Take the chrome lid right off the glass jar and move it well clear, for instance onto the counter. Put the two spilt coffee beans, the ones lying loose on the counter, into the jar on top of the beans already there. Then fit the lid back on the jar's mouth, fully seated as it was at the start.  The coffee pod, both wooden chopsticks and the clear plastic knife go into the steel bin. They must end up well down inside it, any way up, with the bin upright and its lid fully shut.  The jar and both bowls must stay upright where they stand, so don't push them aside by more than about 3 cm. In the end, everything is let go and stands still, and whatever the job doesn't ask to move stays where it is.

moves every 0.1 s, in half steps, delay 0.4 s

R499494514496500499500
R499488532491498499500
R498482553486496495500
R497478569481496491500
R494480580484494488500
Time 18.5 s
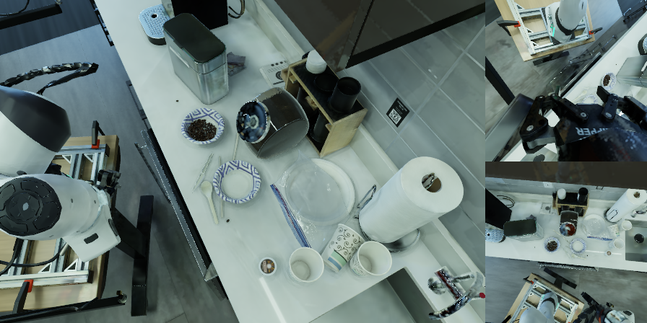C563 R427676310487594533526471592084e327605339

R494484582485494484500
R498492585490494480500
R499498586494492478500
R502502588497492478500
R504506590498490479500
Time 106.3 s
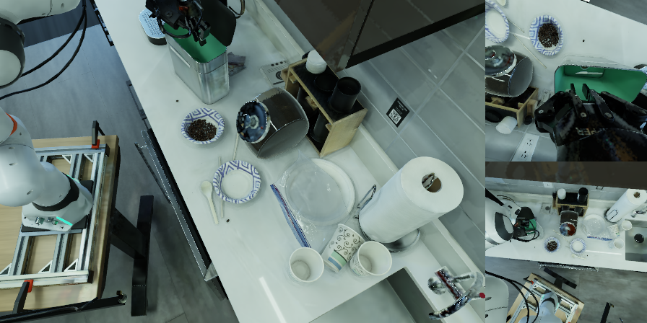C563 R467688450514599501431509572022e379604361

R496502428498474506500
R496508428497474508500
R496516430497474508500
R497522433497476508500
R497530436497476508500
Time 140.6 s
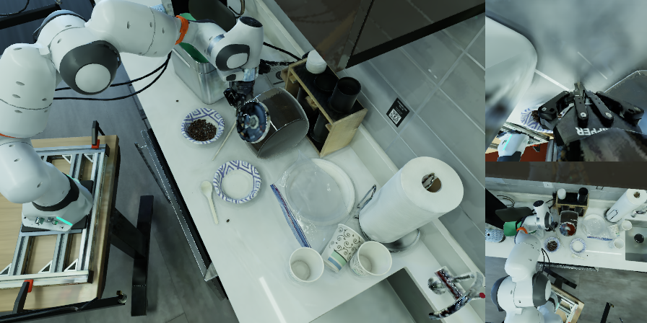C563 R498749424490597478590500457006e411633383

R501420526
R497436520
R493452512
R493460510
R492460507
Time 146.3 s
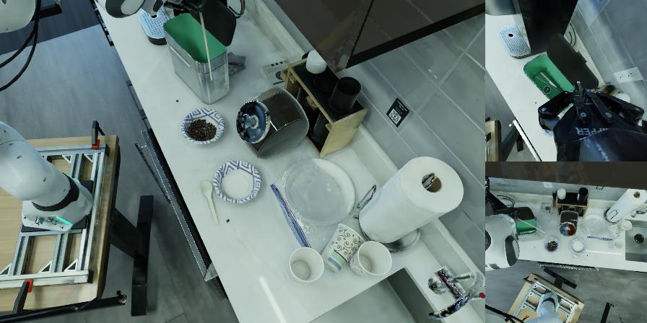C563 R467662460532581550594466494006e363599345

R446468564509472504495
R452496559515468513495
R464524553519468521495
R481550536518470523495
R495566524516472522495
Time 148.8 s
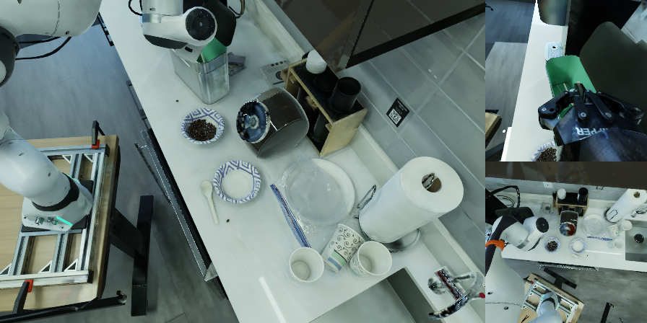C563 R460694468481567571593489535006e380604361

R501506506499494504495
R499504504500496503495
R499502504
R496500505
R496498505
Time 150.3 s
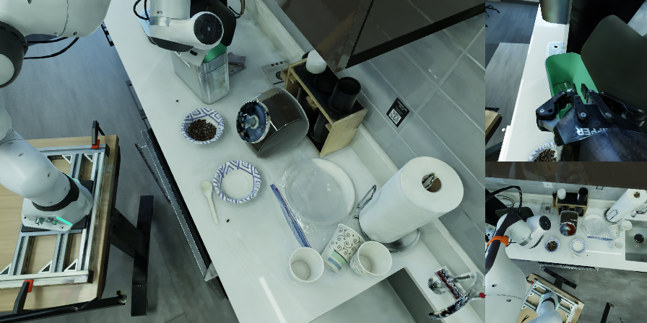C563 R461696468477567571592491538016e382605363

hold
hold
hold
hold
hold
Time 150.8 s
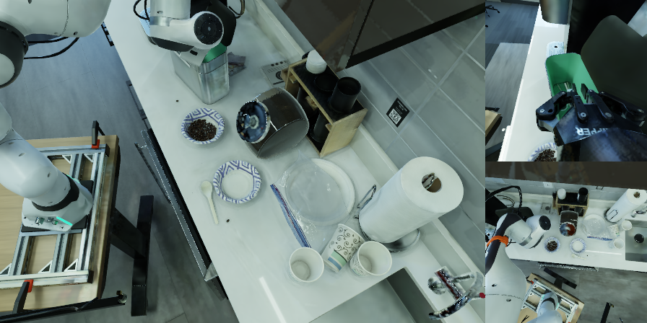C563 R461696468477567571592491538016e381605363

hold
R497486498500500497500
R495474496498502493500
R493452492496504485500
R491434489495506476500
R492420487493506465500
R489418487493506455500
R489428487492504450500
R491438489492502447500
R494448491492502447540
R500456493492500447540
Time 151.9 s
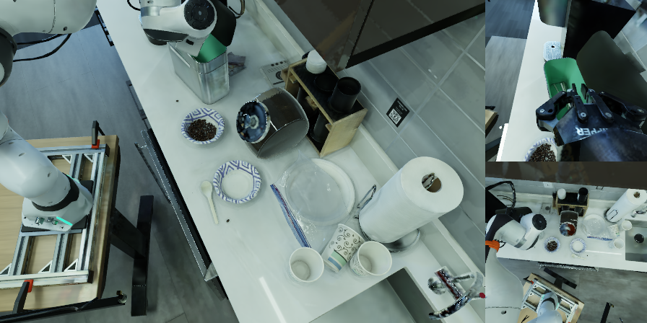C563 R462685469487571570591480537016e377603358

R507460498493500445540
R513464502493498445540
R521470508492498447540
R525474513492496450538
R519482509494498464529
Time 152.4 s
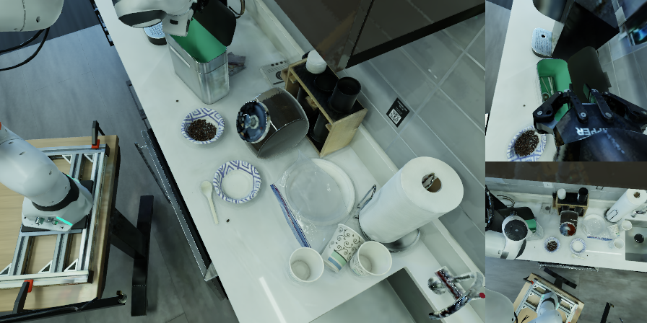C563 R464674470511574566580454538037e371600352

R519490511496498472520
R523496512497498478511
R525498513498498479500
R525498516497498480500
R523498519496498482500
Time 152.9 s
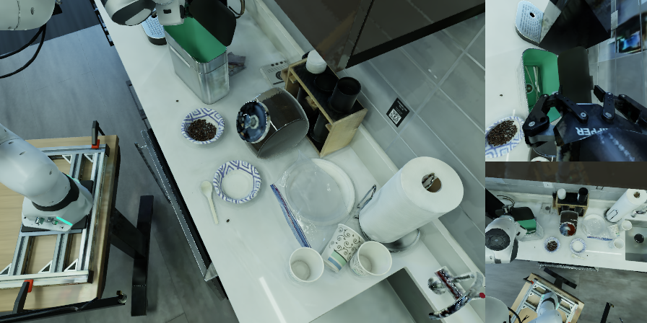C563 R468670472529572563565437542082e369600352

R522496521497498483500
R522496521499498484500
R525494520499498484500
R520494517499498487500
R515494513498498489500
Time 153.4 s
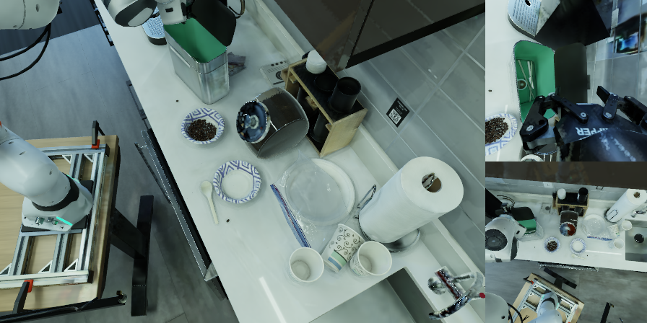C563 R471670474534571562560433544085e371600354

R510494510500498490500
R508494506500498490500
R506494505499500492500
R506494505499498492500
R505496504500500493500
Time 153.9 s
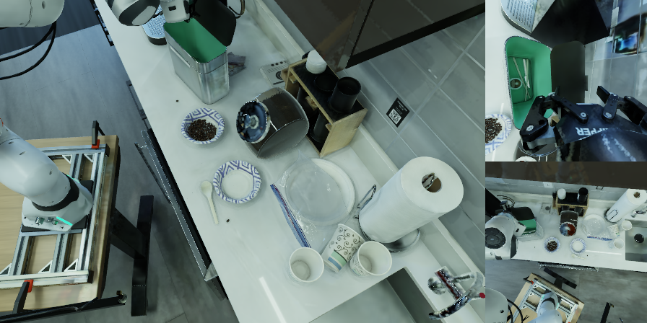C563 R473670476536570562558432544085e372601357

R502498504
hold
hold
hold
hold
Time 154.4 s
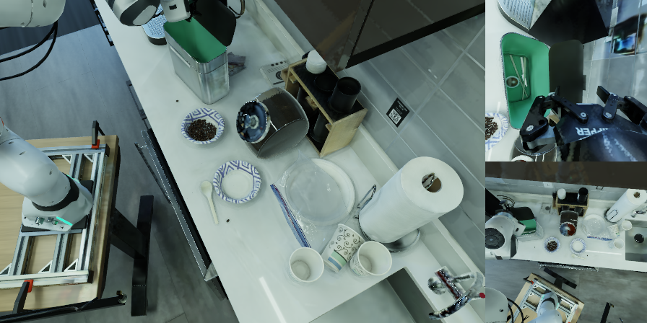C563 R475670476538569562555429544085e372601357

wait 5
R505512506
R513526517
R519538529
R526546539
R514542532
R501534523
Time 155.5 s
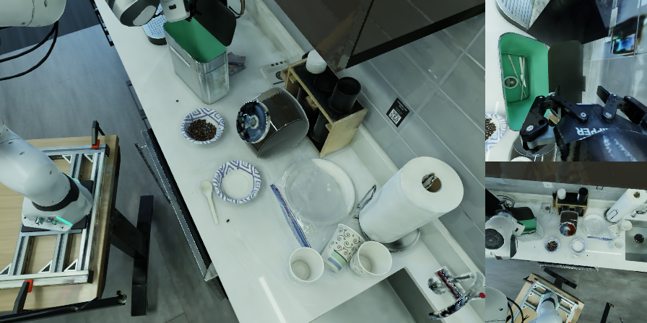C563 R474670477538569562555429544085e373602358

R482514501503496500464
R466498485503496500464
R457482471502496501468
R442482460498496503478
R431490452496494505468
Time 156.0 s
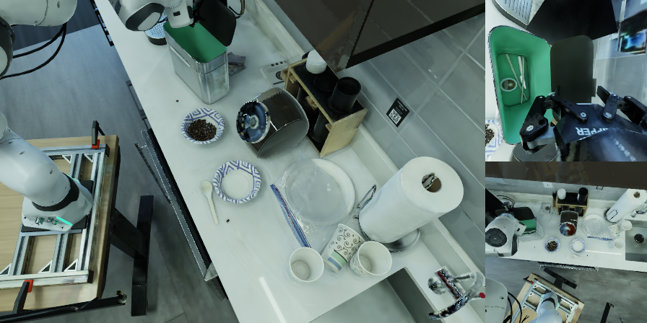C563 R476678480539569561556430544081e374603362

R426498446495496506477
R424508445495496506479
R424520445495496506485
R424536445494496508495
R431536445496498505500
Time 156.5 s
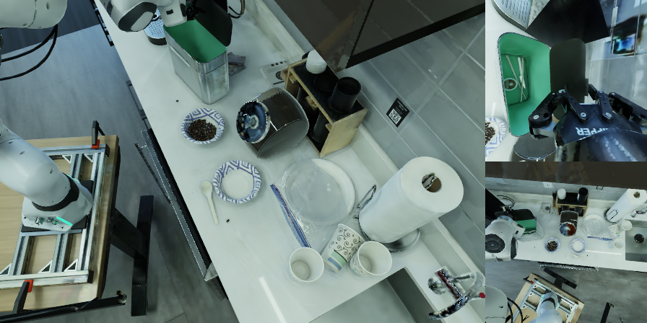C563 R470671475541566563554427542038e370601356

R439534451
R444534454
R451540459
R456542465
R462542467
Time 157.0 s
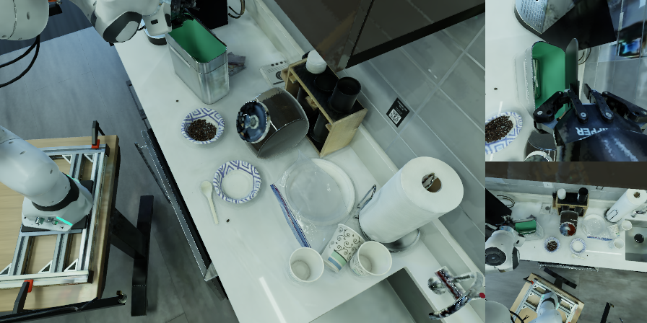C563 R461677468538569562555429544028e366599348

R468540469
R474534468
R475528470
R476516465
R475508462
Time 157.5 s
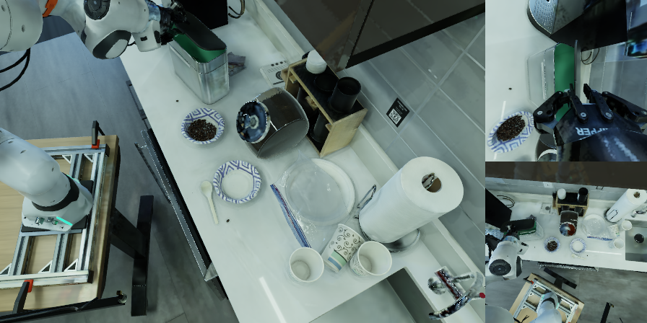C563 R453686463539569561556430544028e364599345

R473482458
R473462453
R473446453
R473440453
R475456462
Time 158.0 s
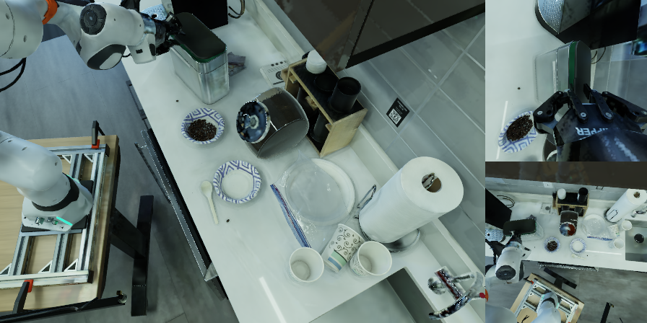C563 R449691458539569561556430544028e364599342

R481474471
R487490481
R489500487495498504500
R494502491495498504500
R495500494
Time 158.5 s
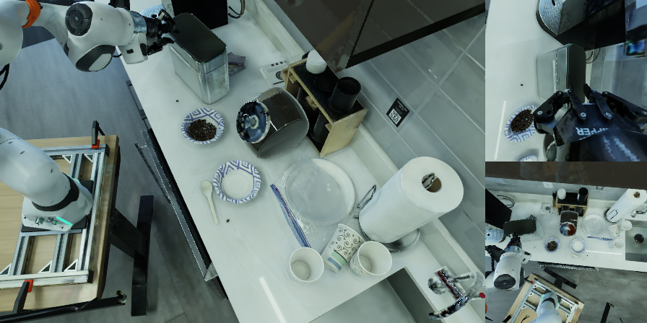C563 R447683453540567563555428543028e357599335

R498496493
R498494496
R498494499
hold
hold
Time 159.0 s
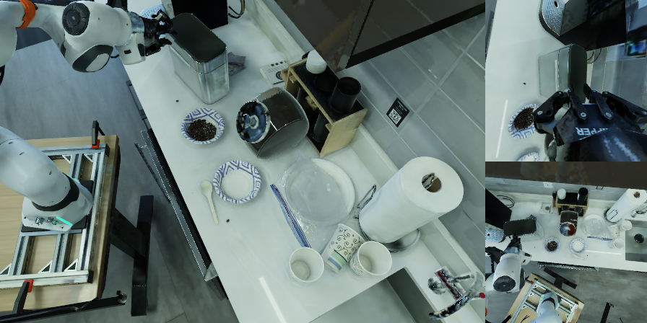C563 R445683451539569562555429544028e355599333

hold
hold
hold
hold
hold
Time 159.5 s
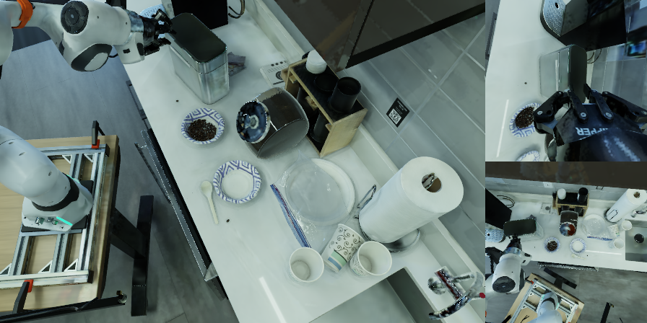C563 R445682451538569562555430545028e354599332

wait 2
R509504491494496501500
R517504480488490499500
R532506464480482497500
R545504449475476494500
R552502439471472492500
R553502434473470490500
R550502435473470486500
R546504437475470484500
R545506439476470482500
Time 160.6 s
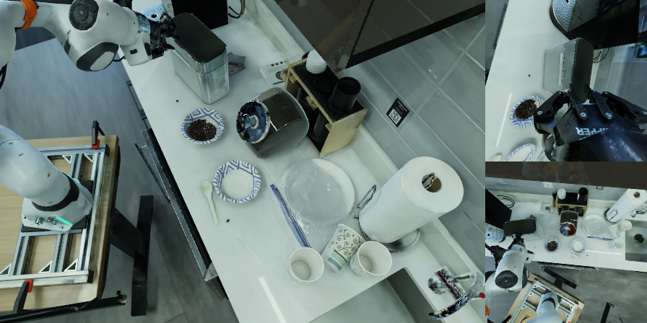C563 R450685445533576556550435558028e354599331

R544508440476468482500
R545508439476468482500
R546510440476468482500
R548510441476470482500
R550510442477470481500
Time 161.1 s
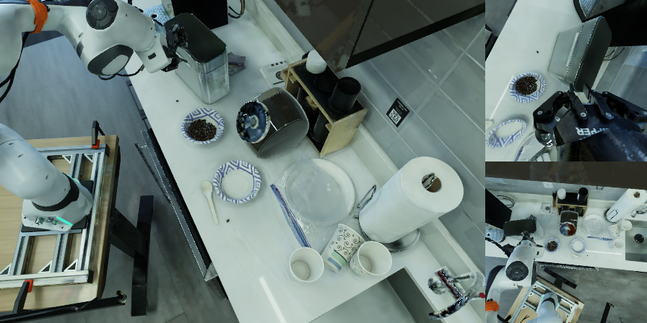C563 R459687433532582548534443575028e355600330

R551512443477470481533
R552514442477468481533
R554516443476468482530
R554518443476468482521
R556516444474470481512
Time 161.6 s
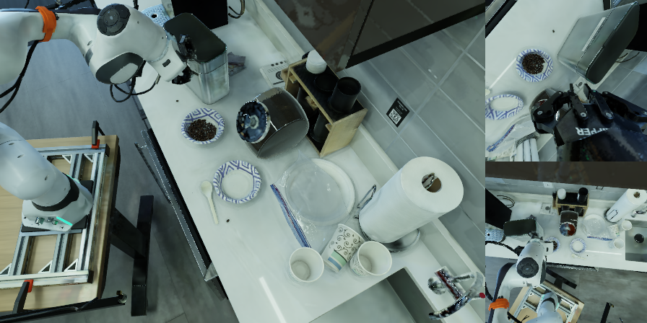C563 R467689421534585541515452586031e356600328

R556516444475470480500
R556516444475470480500
R557516445475470480500
R560514445477468478500
R562514446477468478500
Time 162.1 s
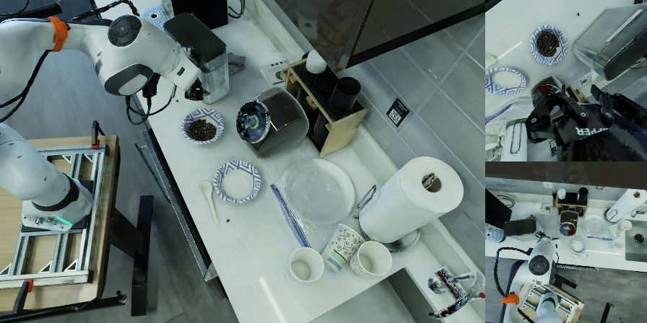C563 R476691409537587534496465594061e358600328

R563514447478468476500e526498522
R561512450478470476500e525498523
R549510467484478481500
R544508473486480482500
R541506478487482483500
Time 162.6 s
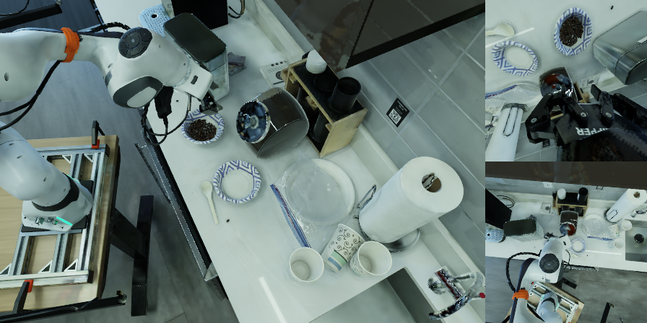C563 R484694396540587528477480595061e361600329

R541506478487482483500
R538504478489484485500
R533502485492486487500
R530502490494488488500
R529500491494488488500
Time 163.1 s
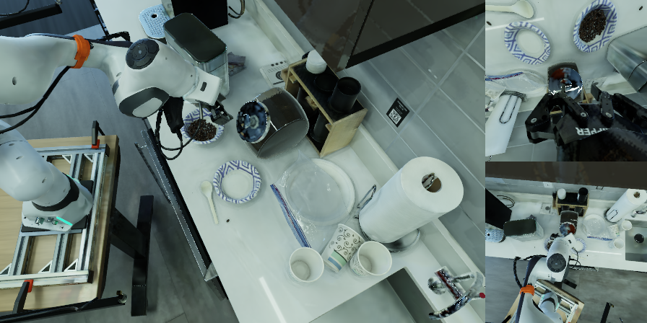C563 R490696390544587524466491594061e363599331

R528500493494488488500
R528500493494488488500
R525500496494488488500
R522500501495490489500
R518498506497492490500
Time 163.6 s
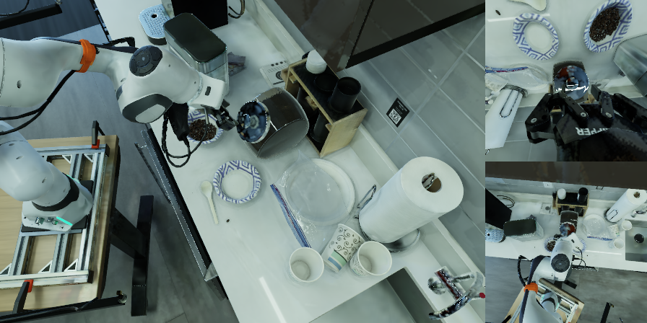C563 R493697386545586523462496592061e364599332

R516498509499492492500
R515496511499494492500
R515496511500494493500
R511498508499496494500
R509500504
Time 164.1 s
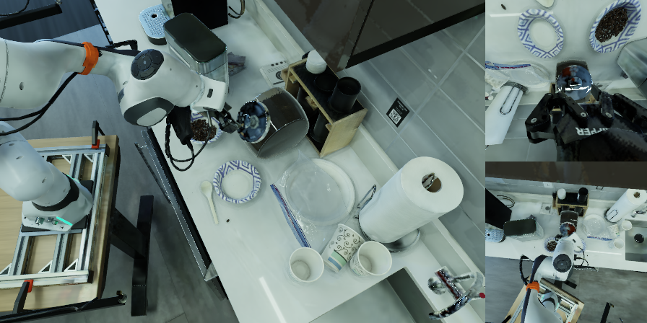C563 R495698384546586522459499591061e365599332

R506500502
hold
hold
hold
hold
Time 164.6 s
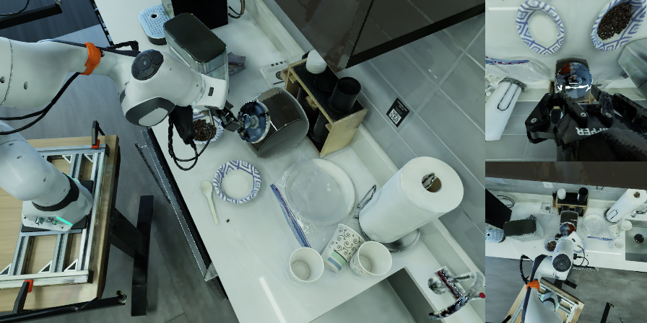C563 R496697385549584523457501590061e366600332

hold
R506516505
R516530509
R524542515
R528548516
R529542514
R526536512
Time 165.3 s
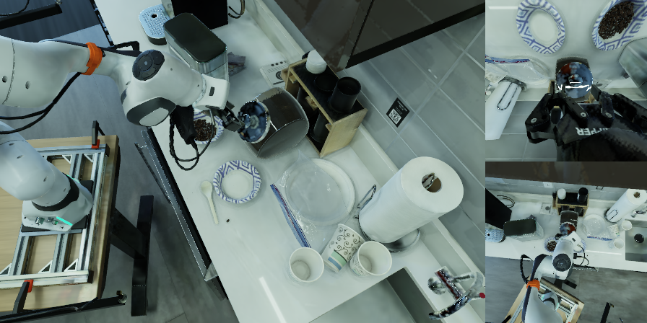C563 R497698385549584523457500590061e368600334

R523528509
R520522507
R515514506
R514514505
R511514505
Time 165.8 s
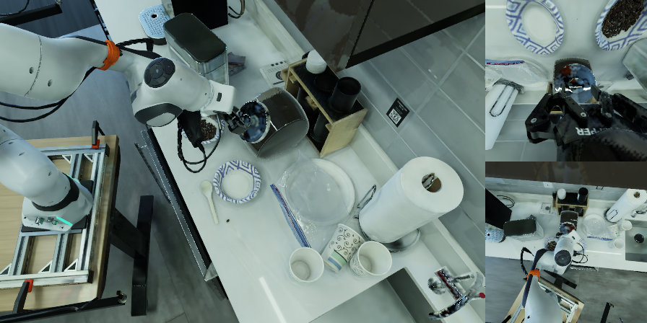C563 R501706388548584523457500590061e374600340

R509512504
R508512506
R508512506
R505510504
R503506502
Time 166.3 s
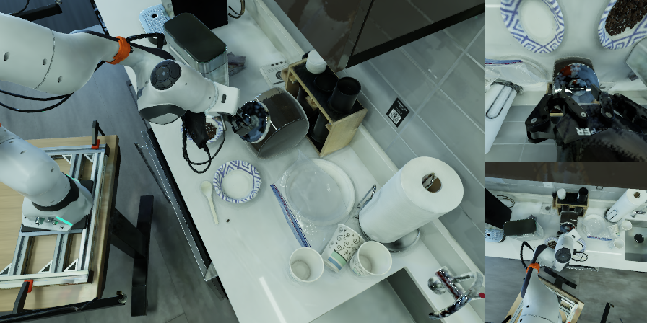C563 R503708388549584523457500590061e377601345

R502504501
hold
R502502501502500501460
R502502501502498501460
R500502500500498500460
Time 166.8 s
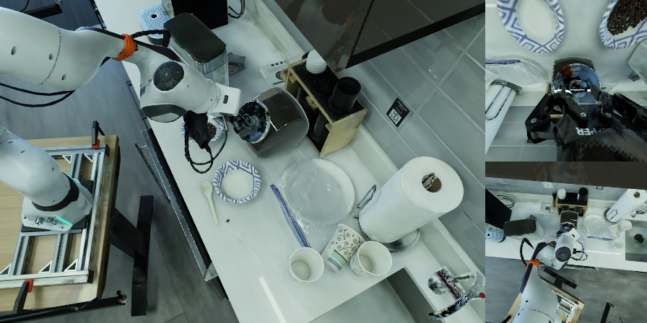C563 R504709389549584522457501590061e378601347

R499502502500500500460
R498502499500500500460
R498502499500500500460
R498502499500500500460
hold
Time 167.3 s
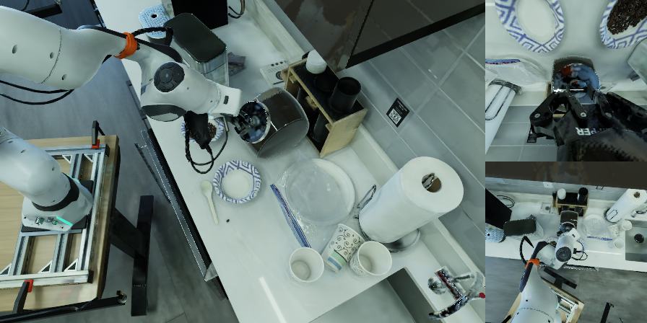C563 R504709389549584523456500590042e378601347

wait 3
R491494496
R483486493
R467472484
R452458477
R443450473
R437446471506502502490
R448456477506502502490
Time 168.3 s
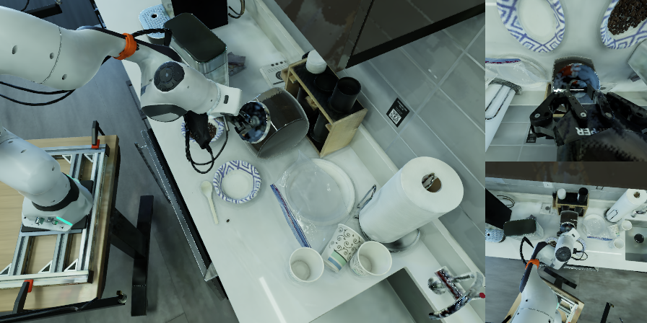C563 R504709389549584522456502590042e377601345

R458466487505500504490
R468478496
R476486500
R480488500
R481490499
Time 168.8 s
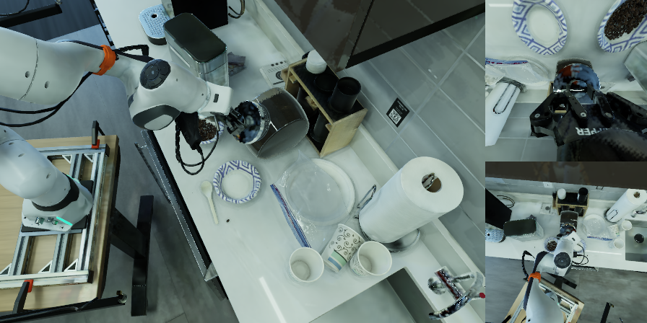C563 R499703385550584522456502590042e371600337

R484488498
R490490497
R492494497
hold
hold
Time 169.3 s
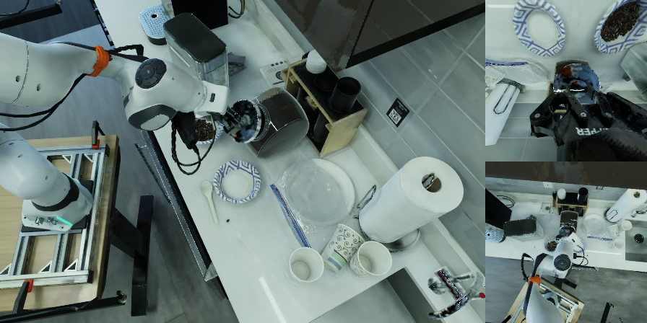C563 R496702385549584523456501590042e369600335

R502504501
R503502502
R504502501
R504502501
R504502501
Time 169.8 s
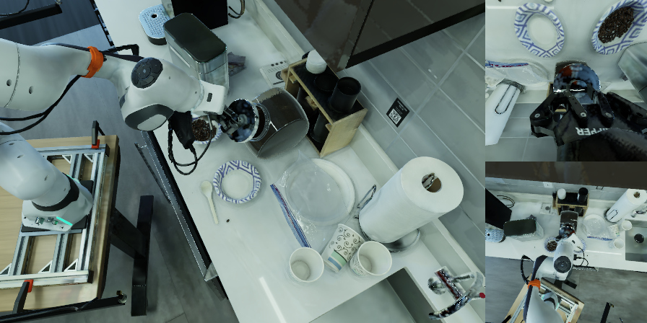C563 R495701385548584524456500590042e367600333

R504502501
R504502501
R504502501
R504504481499504504490
R504504461500506510490
R503504438498508516490
R505502425499510519490
R506500420500510520490
R506498420500510520490
R505502422502508521490
R507504426501508523490
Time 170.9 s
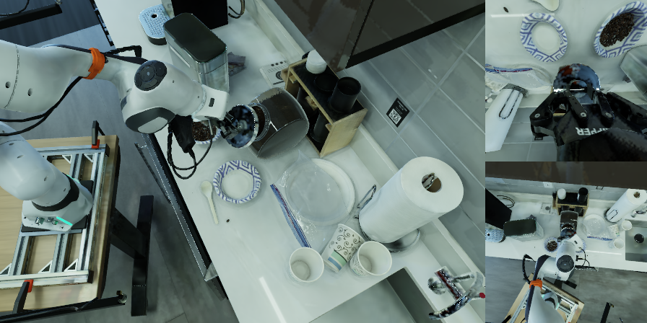C563 R495703378544588520460499592042e367600332

R510508428501506523490
R515512429500508524490
R521518431498508523490
R525520432498508523490
R528524431497508525490
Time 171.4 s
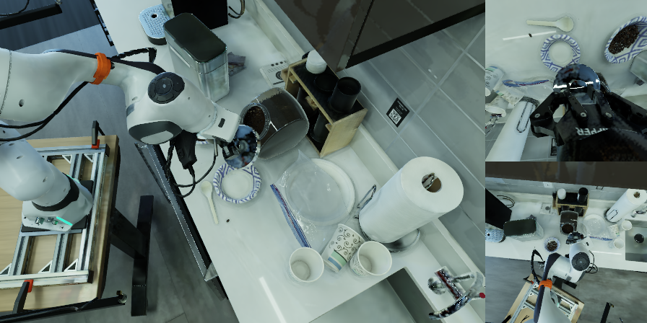C563 R495705362533593516469495595042e368600331

R531524431497508525490
R535526432495508524490
R538526431495508524490
R538528431494508525490
R539530432494508525490
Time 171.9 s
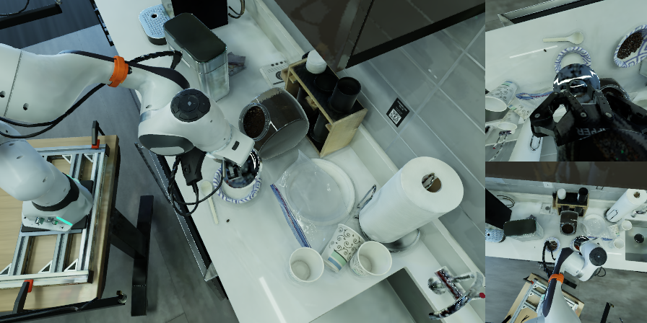C563 R496709348518598512477492597042e374601336

R541530433494508525490
R543532435495508524490
R543534435495508524490
R544534436495508524490
R546536440495508524490
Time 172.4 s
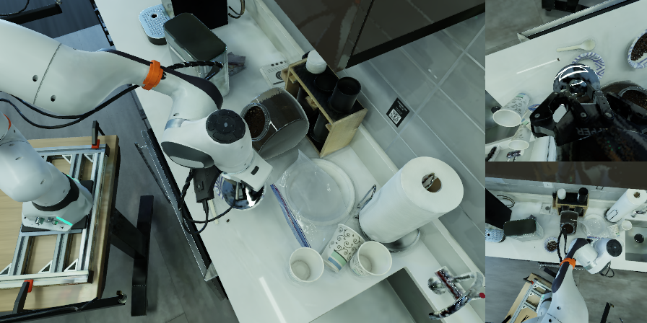C563 R499714335503600508487493599042e387604346

R548540444495508524490
R551544448496508522490
R553548452498508523490
R553552457498508523490
R555556461498508523490
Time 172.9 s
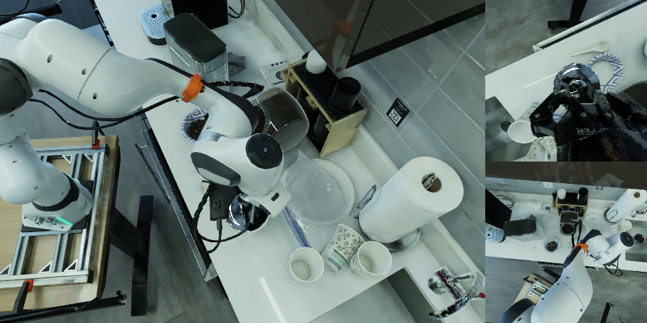C563 R503720321487599503496497600042e403614354

R552562473498506516490
R547562487499506512490
R537548500501504506490
R530538510
R525528513
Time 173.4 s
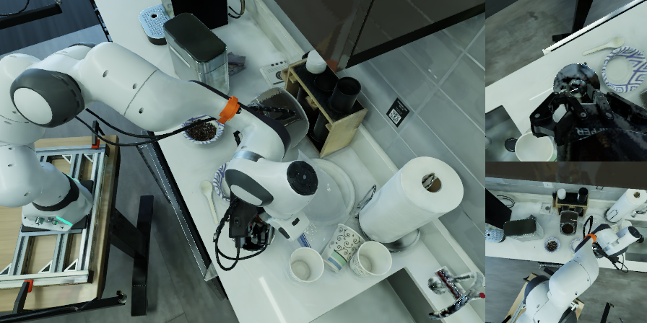C563 R508729311472596500503501600042e419627354

R521518515507502498490
R519516514507502498490
R519516514507502498490
R518512516507502498490
R518512516508502496490
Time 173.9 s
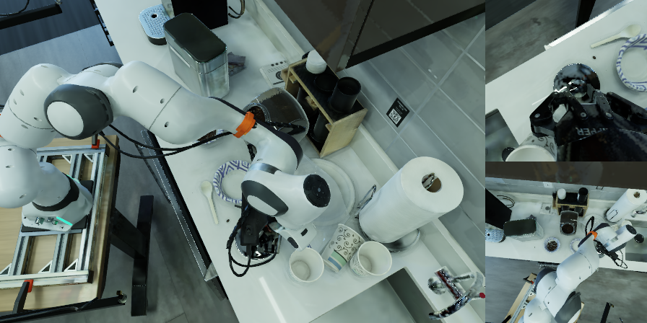C563 R510738309468595498504503600042e426636354

R518512516506502495490
R518510516506502495490
R518512516506500495490
R518514516506500495490
R518518516506500495490
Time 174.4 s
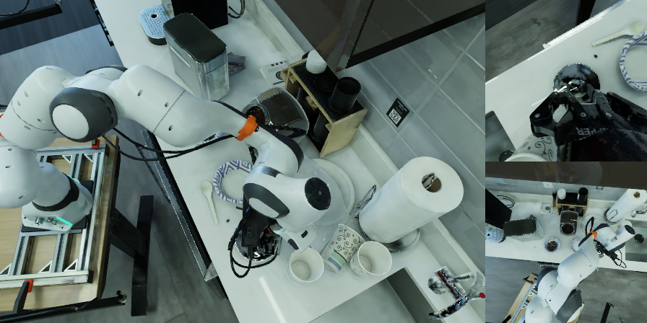C563 R510741309467594498504503600042e427638353

R518518516506502495490
R518518516506502495490
R518518516506500495490
R518518516506500495490
R518518516506500495519
R516516512504500495519
R514516508504500495519
R515512506504500495512
R513504502
R510496500
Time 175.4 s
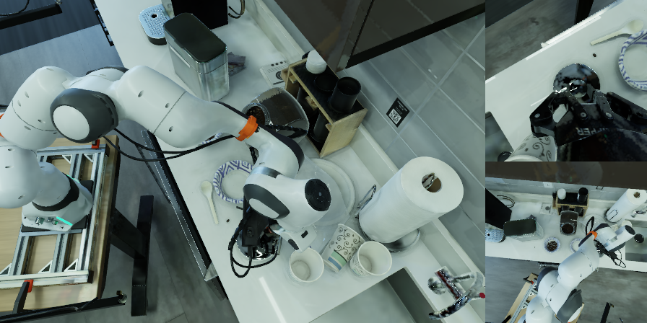C563 R511741310467595500505502600049e427638353

R507492500
R503494500
R500496500
hold
R496498502
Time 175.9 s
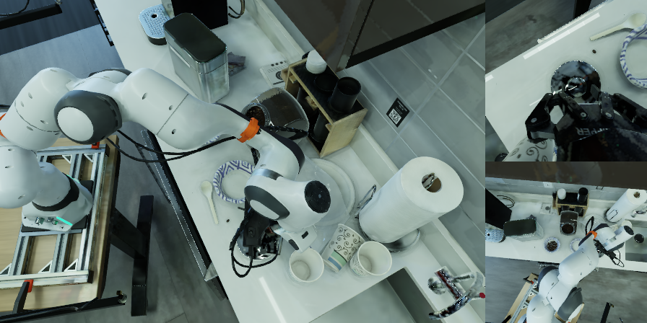C563 R513743311469595501506501600061e428640353

R496498502
R496498502
R496498502
R496498502
R496498502
